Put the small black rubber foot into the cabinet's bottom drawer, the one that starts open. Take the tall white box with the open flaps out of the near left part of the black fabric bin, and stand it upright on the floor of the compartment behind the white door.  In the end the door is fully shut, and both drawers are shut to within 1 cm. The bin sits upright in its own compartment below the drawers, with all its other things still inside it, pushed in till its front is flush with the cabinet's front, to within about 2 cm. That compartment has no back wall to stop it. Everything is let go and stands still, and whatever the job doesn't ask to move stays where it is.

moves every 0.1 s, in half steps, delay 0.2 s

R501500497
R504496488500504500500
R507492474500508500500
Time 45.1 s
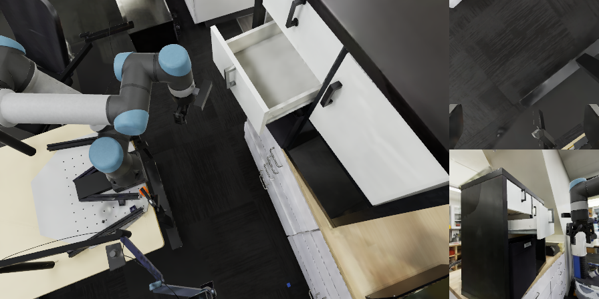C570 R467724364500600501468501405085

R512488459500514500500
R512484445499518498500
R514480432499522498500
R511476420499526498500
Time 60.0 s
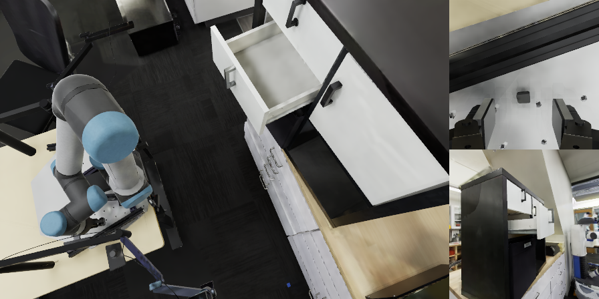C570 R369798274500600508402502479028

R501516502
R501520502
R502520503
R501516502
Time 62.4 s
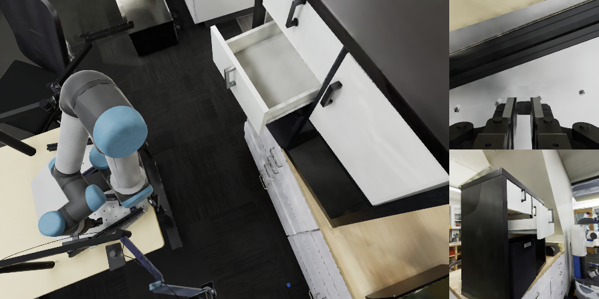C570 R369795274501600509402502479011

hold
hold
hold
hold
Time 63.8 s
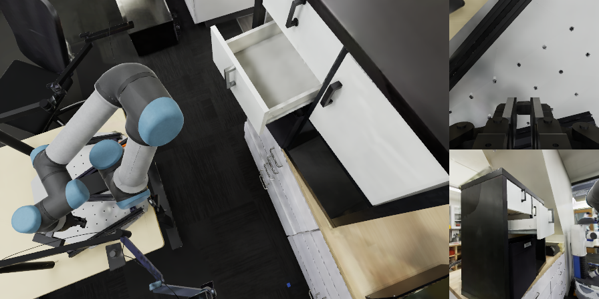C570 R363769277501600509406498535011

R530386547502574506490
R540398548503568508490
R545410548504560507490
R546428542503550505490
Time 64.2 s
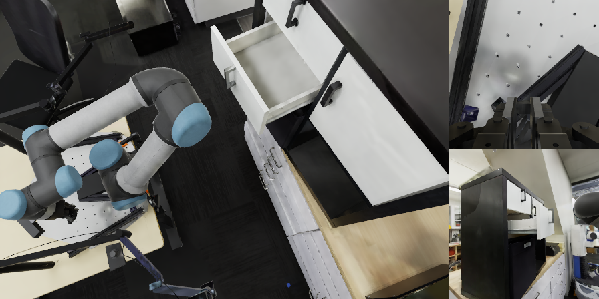C570 R368748286502599510432494573011

R538448533500538504490
R525470520499524503490
R510486508501510502490
R501496502
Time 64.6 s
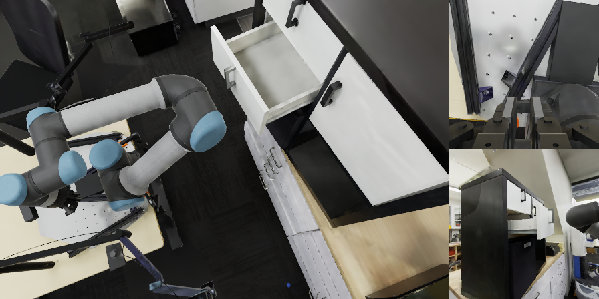C570 R375738292502599511452491587011

R500498500
hold
hold
hold
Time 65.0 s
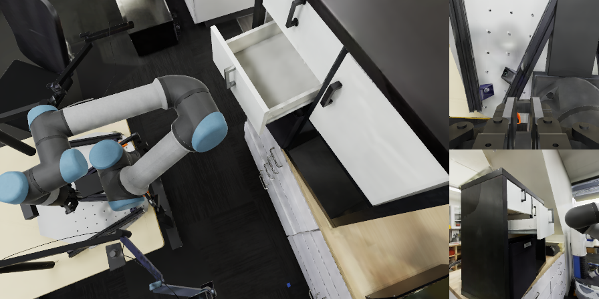C570 R376737292502599512454491588010

hold
R499498498
R501490494498498501490
R505478485497494502490
R509466477496490500490
R513456468496486500490
R519446462494484502490
R525436453492480503490
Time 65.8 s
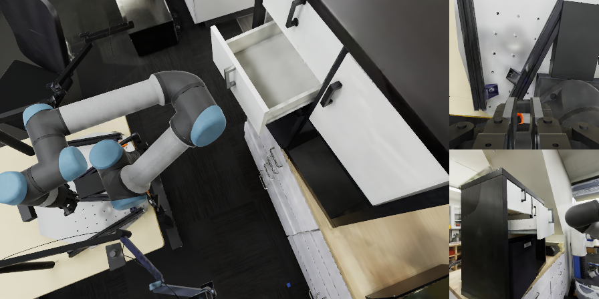C570 R377733289501600510451492587010

R533426448492478503490
R542420440491476501490
R555414437491474501490
R567410434490470499490
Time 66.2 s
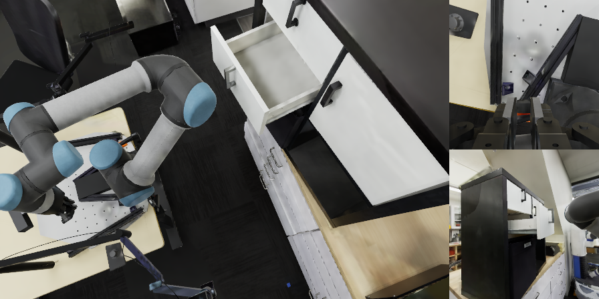C570 R382719279498600504439495579010

R580406432490468499490
R595402433488468496490
R611400436488466496490
R627400443488464493490
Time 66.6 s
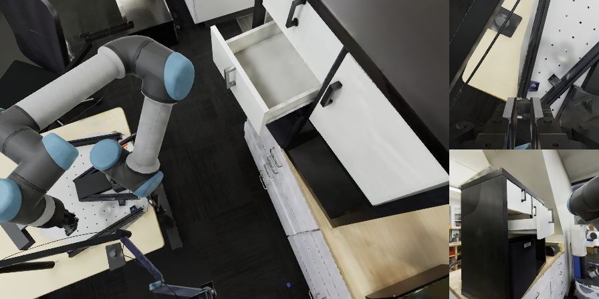C570 R394704268498600497426500567010

R644400454490464492490
R658400466491464489490
R671402481491462489490
R683406500492460488490
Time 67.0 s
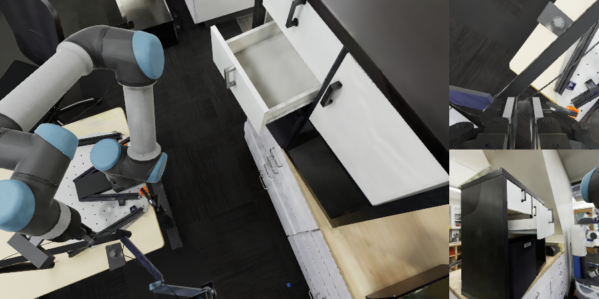C570 R421682258504599489412509546010

R691408521494460487490
R696412543496462486490
R696416565498462485490
R692422589499462484490
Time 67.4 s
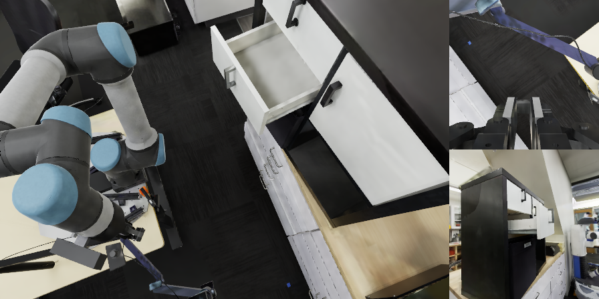C570 R456665260515598487404518522010

R686426609502462485490
R674434628503462486490
R661438644504464488490
R645444657507464488490
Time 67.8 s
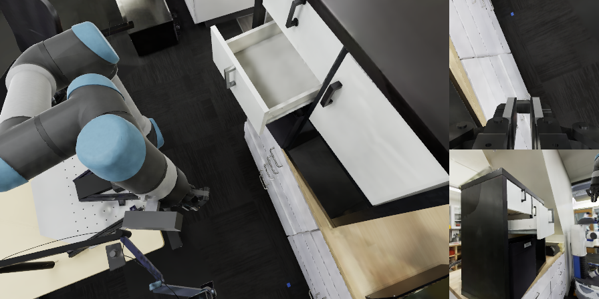C570 R486652275527596491404527502010

R629450665508466490490
R609456668508468490490
R590462668506472491490
R573466662507474493490
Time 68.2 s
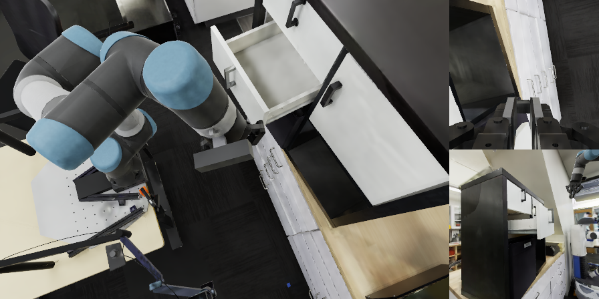C570 R512642304535594501408534481010

R556472652508476495490
R544476636508478495490
R530482618507482496490
R522486595505486497490
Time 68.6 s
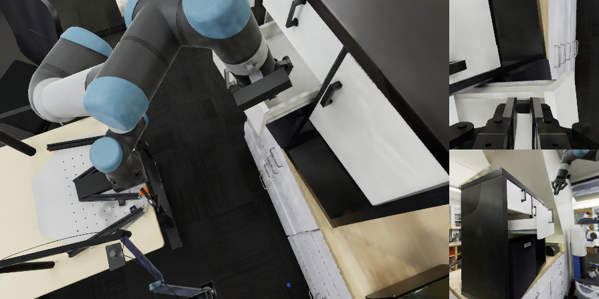C570 R525635333538592511414540468010

R515490571504490500490
R508494542503494501490
R503498519
R500502504
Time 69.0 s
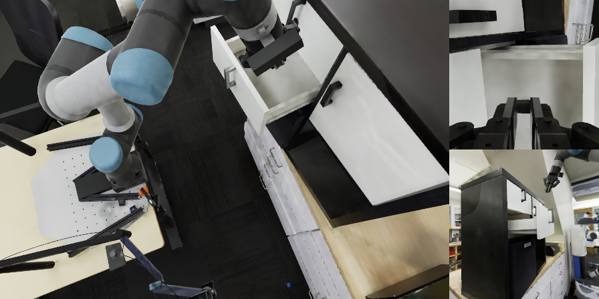C570 R529632350538591518418542462010

hold
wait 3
R508514505
R527552513499498506490
R552606529496496509490
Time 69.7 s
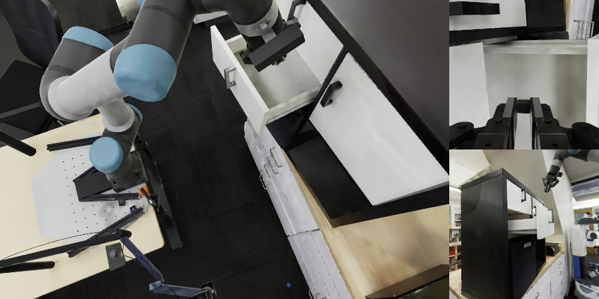C570 R529633351538591518418542462010

R565658546494496516490
R563696562492496517490
R549718573490494518490
R528724577490494518490
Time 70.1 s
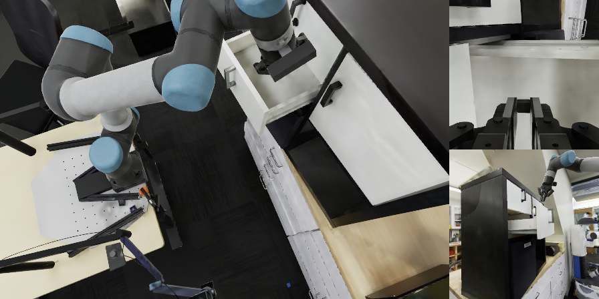C570 R539658358530594516415534459010

R508708573491494515490
R495670560491496513490
R491610539495498508490
R495550518
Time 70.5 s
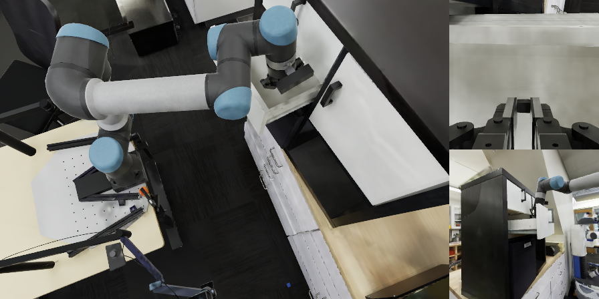C570 R543692370521597512414524455010

R499512503
hold
hold
hold
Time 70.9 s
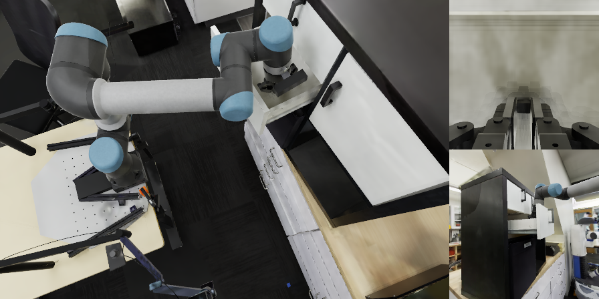C570 R542702373518598510414521454010

hold
R500502500500500500514
R500500500500498500514
R500494500500500500514
R500488500500500500505
R500490500
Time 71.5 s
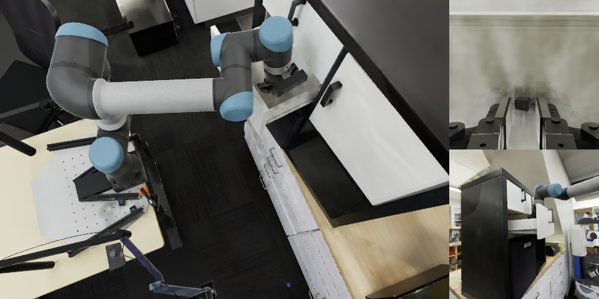C570 R542702373518598510414521454022

hold
hold
hold
R497432499506500487500
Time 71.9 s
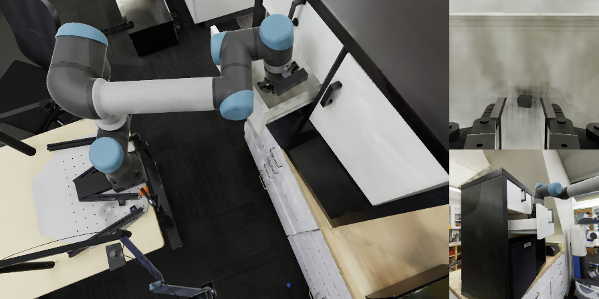C570 R542701373518598510414521454024

R483306499518498465500
R468252499521496456500
R473336498515498471500
R487448499504500491500
hold
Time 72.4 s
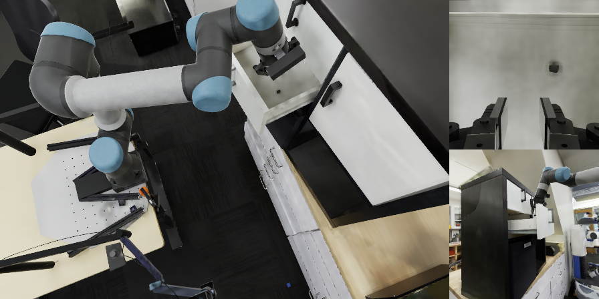C570 R539671373536591520420541456024

hold
hold
hold
hold
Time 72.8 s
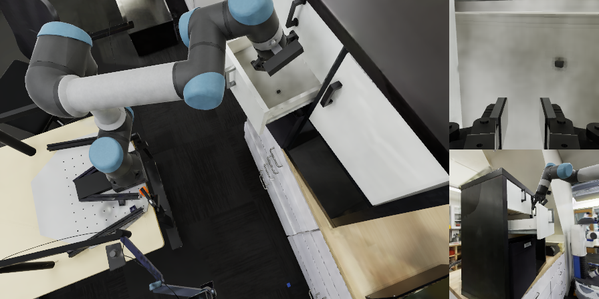C570 R538668373537591520421542456024

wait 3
R492496491502500499500
R466486465506502491500
R430474435511504484500
R399468415514506474500
R382474416513506468500
R378488428511506465500
